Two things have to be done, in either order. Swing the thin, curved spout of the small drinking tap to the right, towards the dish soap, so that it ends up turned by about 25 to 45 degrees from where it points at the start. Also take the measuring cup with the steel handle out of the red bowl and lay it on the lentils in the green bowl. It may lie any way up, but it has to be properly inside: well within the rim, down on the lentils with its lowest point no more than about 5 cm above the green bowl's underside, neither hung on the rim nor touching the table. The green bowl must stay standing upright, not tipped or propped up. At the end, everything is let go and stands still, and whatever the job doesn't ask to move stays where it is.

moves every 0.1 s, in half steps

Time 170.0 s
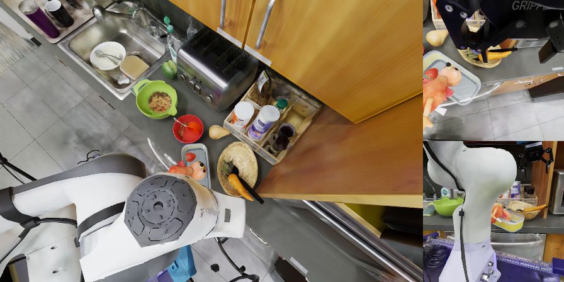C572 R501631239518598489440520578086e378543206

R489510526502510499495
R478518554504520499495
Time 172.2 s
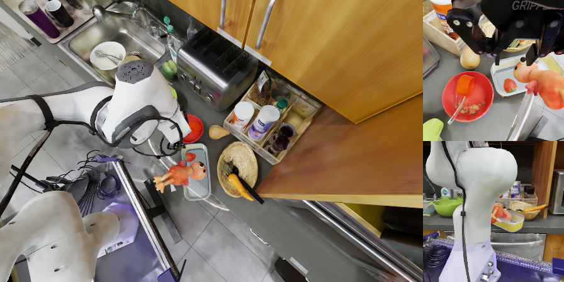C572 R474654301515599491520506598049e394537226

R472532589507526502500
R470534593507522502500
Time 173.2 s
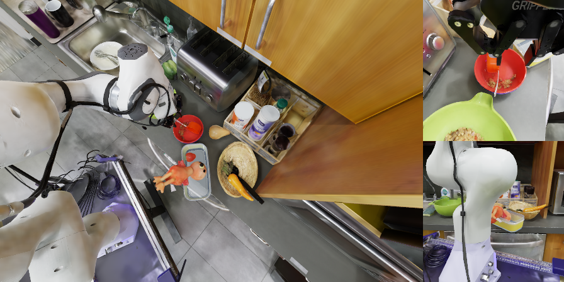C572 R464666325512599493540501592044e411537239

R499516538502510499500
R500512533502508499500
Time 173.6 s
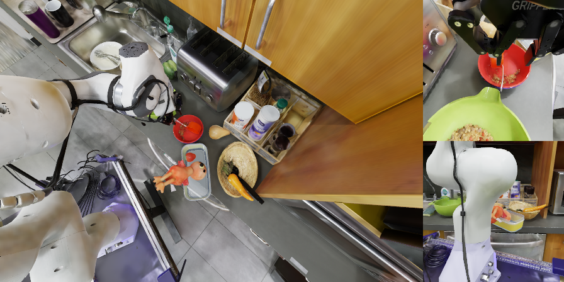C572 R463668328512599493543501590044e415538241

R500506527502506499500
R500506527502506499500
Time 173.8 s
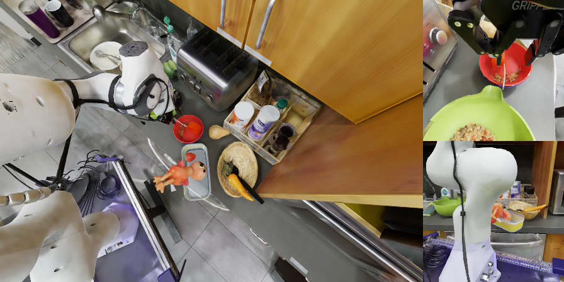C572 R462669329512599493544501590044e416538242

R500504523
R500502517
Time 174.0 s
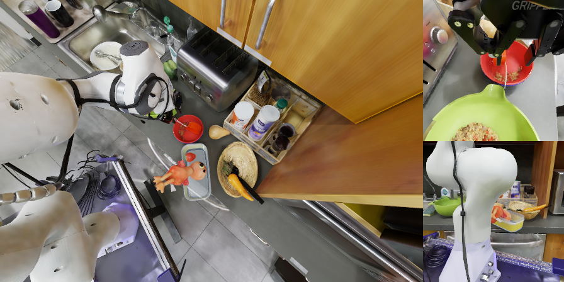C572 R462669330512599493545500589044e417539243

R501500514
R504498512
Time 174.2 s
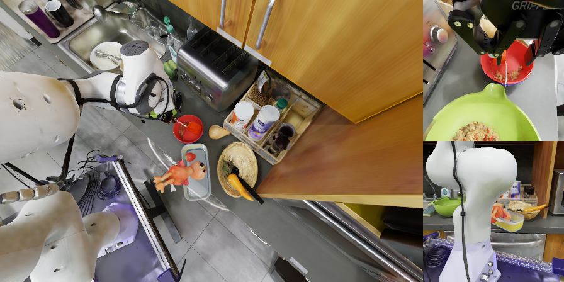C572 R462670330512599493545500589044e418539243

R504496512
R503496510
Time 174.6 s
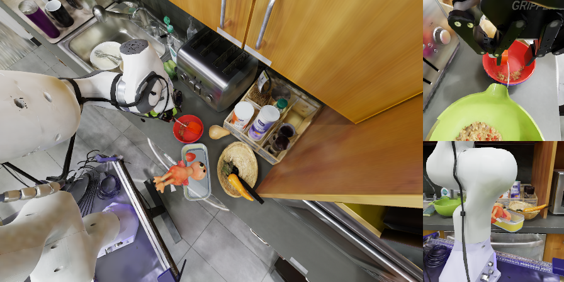C572 R462669332513599494546500589044e418539243

hold
hold
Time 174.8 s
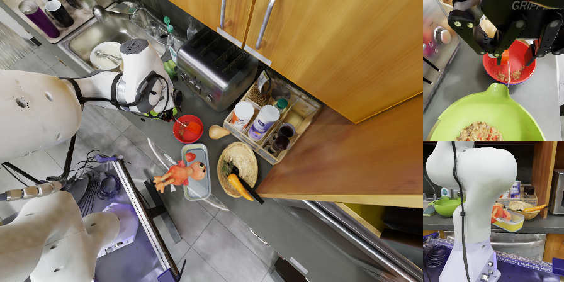C572 R462669332513599494546500589044e418539243

hold
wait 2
R507528492498500501492
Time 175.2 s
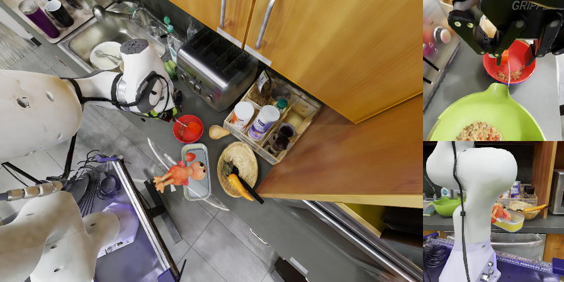C572 R463669332513599494546500589043e419539244

R513552488498502501492
R516566485500502503494
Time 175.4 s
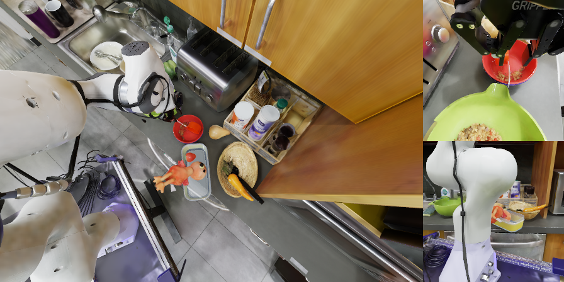C572 R463672331513599493546500589036e421540244

R515572486
R513568488
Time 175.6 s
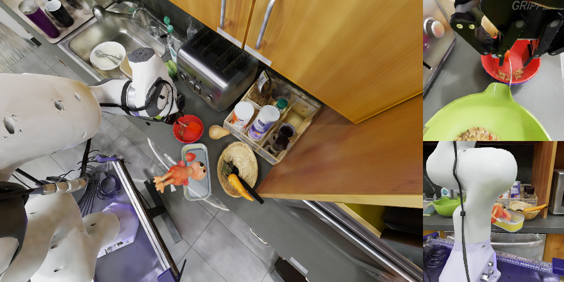C572 R465677331512599493546501589036e425541246

R509556488
R506538491
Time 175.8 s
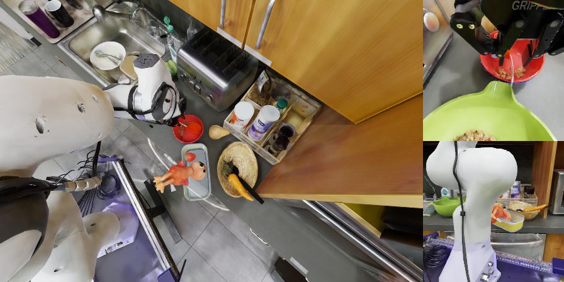C572 R465681330512599493546501589036e428542248

R502530493
R502524493
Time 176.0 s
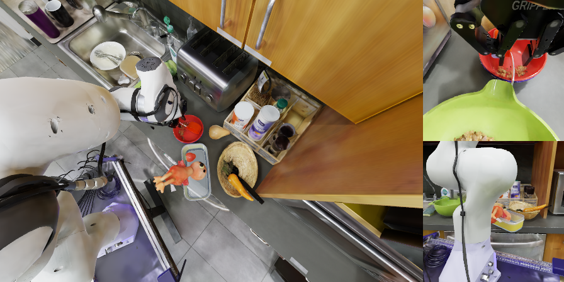C572 R466683330511599493546501589036e430543249

R502522493
R502522493
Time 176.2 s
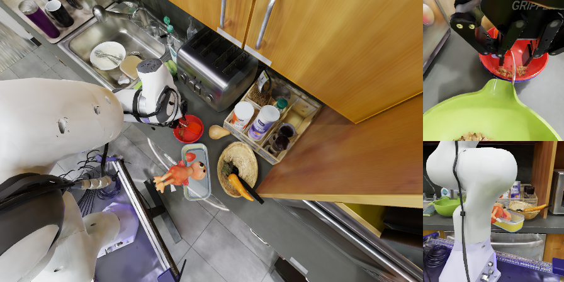C572 R466685330511599493546501589036e431544249

R501522494
R501524494
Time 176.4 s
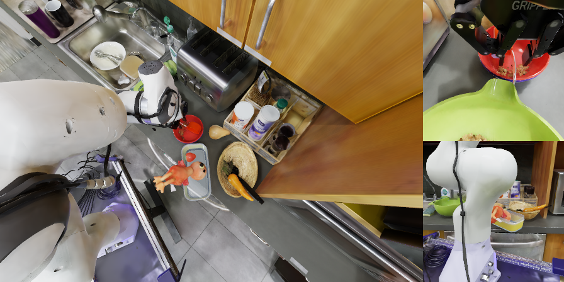C572 R466686329511599493546501589036e432544249

R499520496
R498514497500500500463
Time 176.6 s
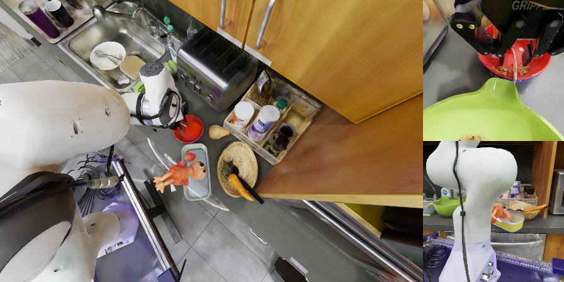C572 R466688329511599493547501589035e433545250

R498508497502500499463
R499504498502500499466
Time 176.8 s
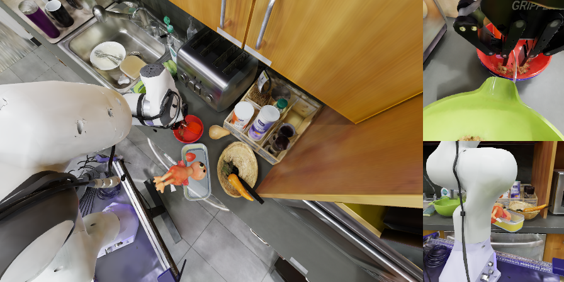C572 R466688329511599493547501588024e434545250

R499502498502500499476
R499502498502500499485
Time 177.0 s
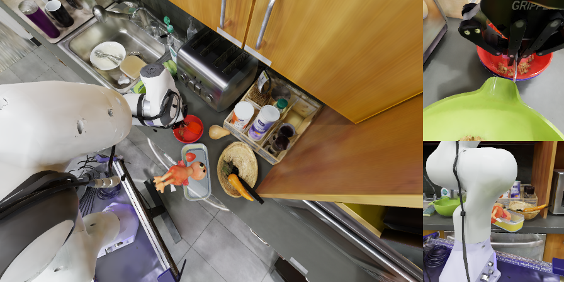C572 R466688329511599493547501588004e434545250

R498500497502500499494
R498500497
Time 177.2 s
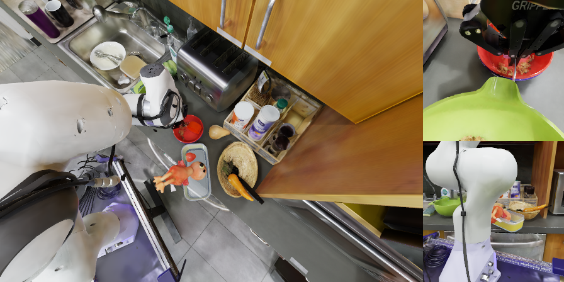C572 R467688329511599493547501588003e433545250

R496500495
R496500495
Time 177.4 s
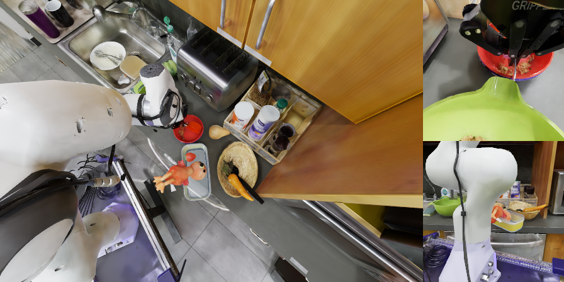C572 R467688330512599493547500588003e433545250

R496500495
R496500495
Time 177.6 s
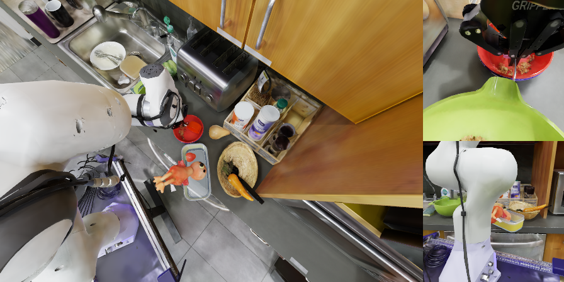C572 R467688330512599494547500588003e433545250

R496500495
R496500495
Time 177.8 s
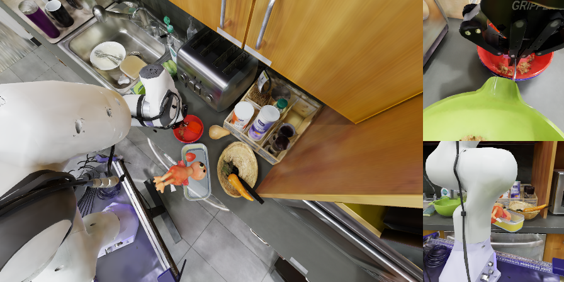C572 R466688330512599494547500588003e433545250

R496500495
R496500495
R499500496
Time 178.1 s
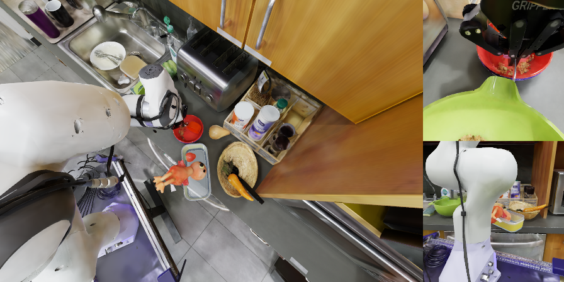C572 R466688329512599494547500589003e433545250

hold
R494464495
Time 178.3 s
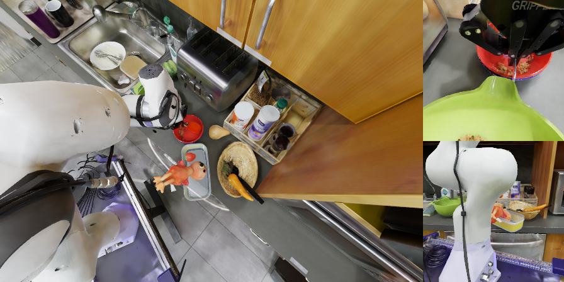C572 R466688329512599494547500588003e432544250

R487426492
R487380492499486498497
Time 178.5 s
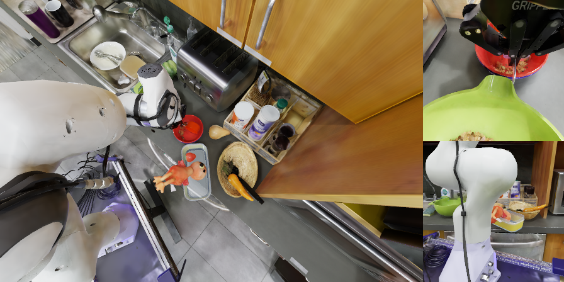C572 R464685329510599494547500588003e430543249

R495342494498472494497
R490340500498460491497
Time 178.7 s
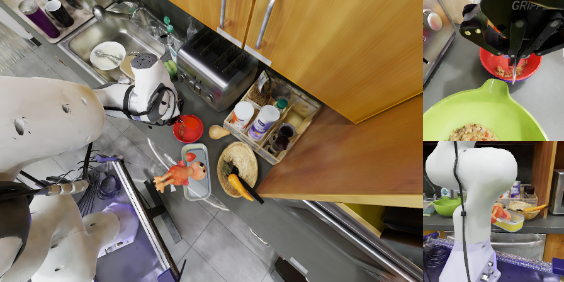C572 R464676330511599495541500591003e422540245

R479354508498452491497
R471400514498448491497
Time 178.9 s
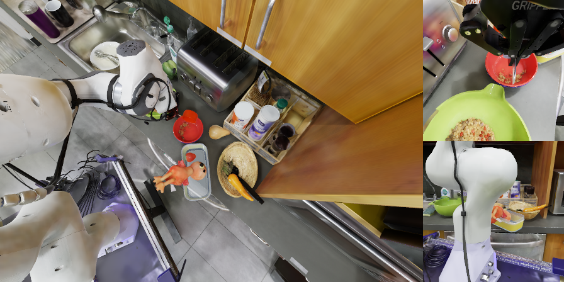C572 R462665332515599497530498595003e414538241

R464438519498446494497
R461470524496444495497
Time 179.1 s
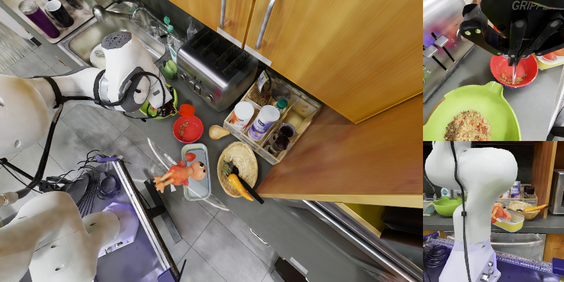C572 R460661333518598499517498599003e409537239

R460484530498444497497
R457492540500444497497
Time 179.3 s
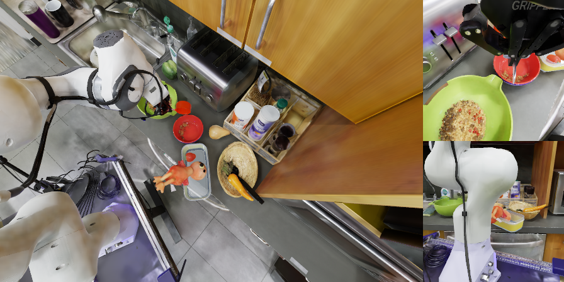C572 R457661334518598500507499600003e408537238

R458494547502444496497
R456496551502442496497
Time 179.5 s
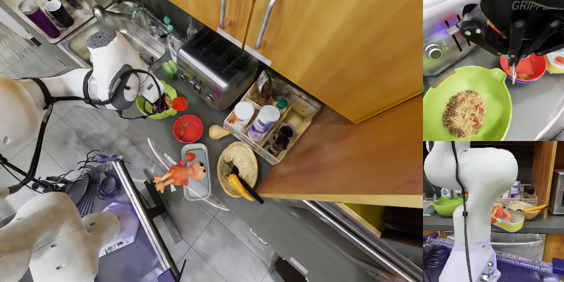C572 R452661337519598503490498600003e407537238

R455496554501442494497
R455498556502442493497
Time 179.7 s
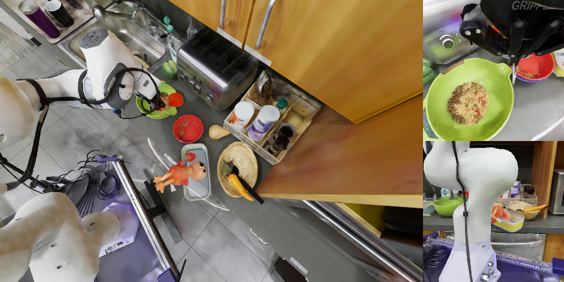C572 R448661340520598506477499597003e407537238

R454502559502442493497
R454506562501442494497
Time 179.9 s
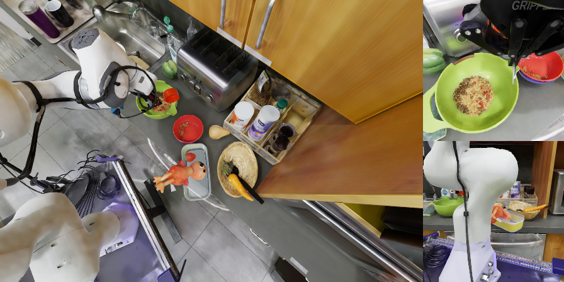C572 R445661343521597509464499593003e407537239

R454508562502442496497
R457506562500444497497
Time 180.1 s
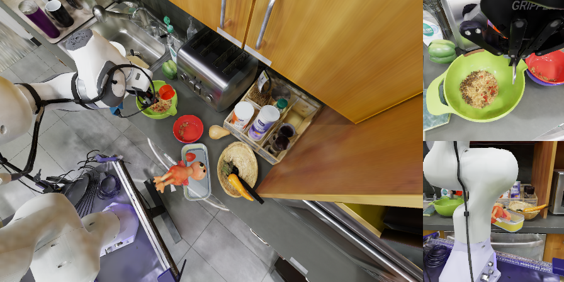C572 R441662346521597512451499587003e407537240

R462504559500450497497
R469502556502456499497
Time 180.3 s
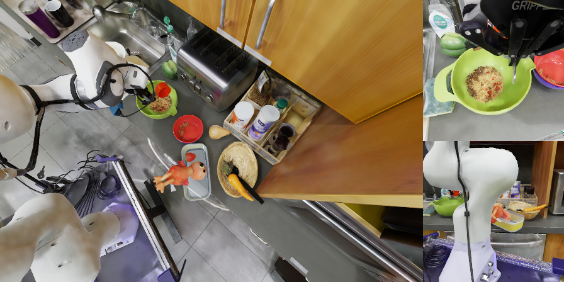C572 R438663348521597514442500581003e408538241

R482496549502470499497
R485494546502474499497
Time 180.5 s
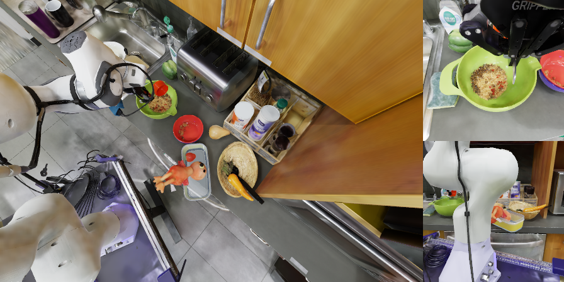C572 R436663350520597516436501577003e409538242

R486494545500476500497
R486494545501476502497
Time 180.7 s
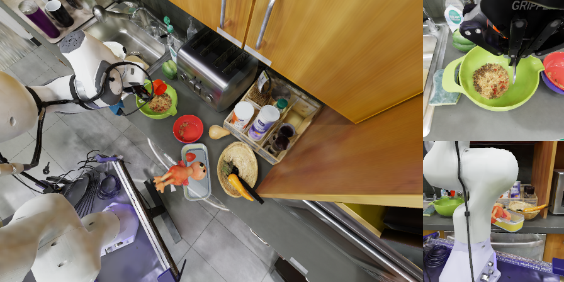C572 R435664351520597517433501574003e409538242

R486494545501478502497
R488492544503478500497
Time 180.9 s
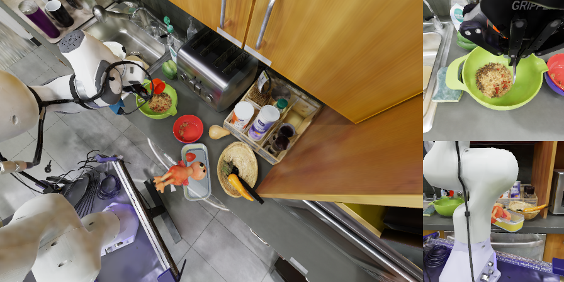C572 R434664352519597517430501571003e410538243

R488492544503478500497
R488492541503480500497
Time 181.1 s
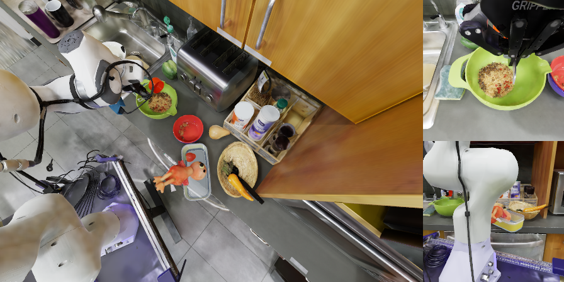C572 R433664353519596518427501568003e410538243

R493492538501486502497
R496492535501490502497
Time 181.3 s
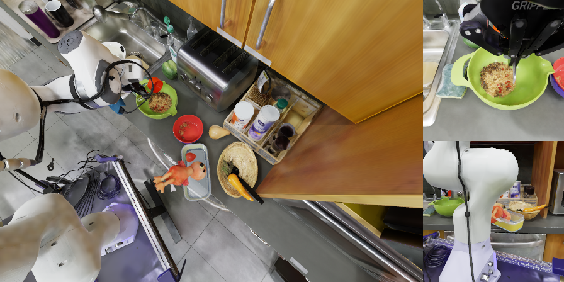C572 R432664353519596519426501567003e411538243

R500490533501492502497
R501490532501492502497
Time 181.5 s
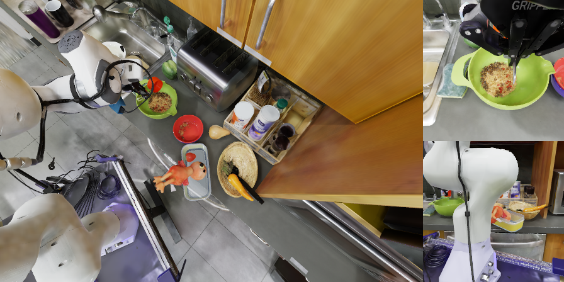C572 R432664354518596519425501567003e411538244

R501490532501494502497
R503490530501494502497
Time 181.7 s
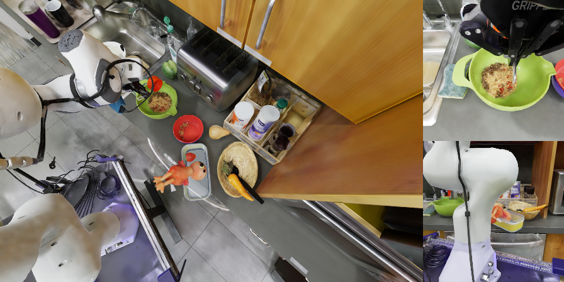C572 R432664355518596519425501566003e411539244

R502492526
R502496516
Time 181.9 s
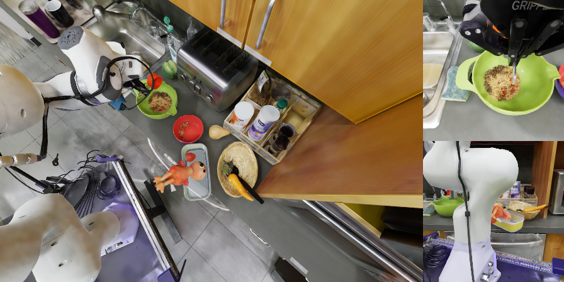C572 R431663357517596521424500565003e412539245

R505500506
R504500499
